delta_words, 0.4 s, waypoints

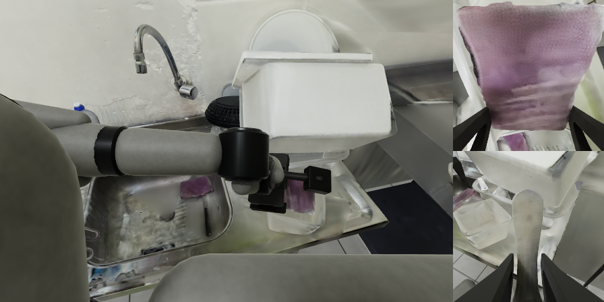R 424 334 203, -61 32 73, 77 0 64, 25. L 108 424 279, 33 91 26, -18 33 -93, 69. Base. Camera 576, 0 73 69, 100 0 0

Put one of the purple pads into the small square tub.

R right 0 tipaway 0 close 25 L right 36 up 2 away 7 tipaway 1 cw 3 tipleft 1 close 41 B500500500
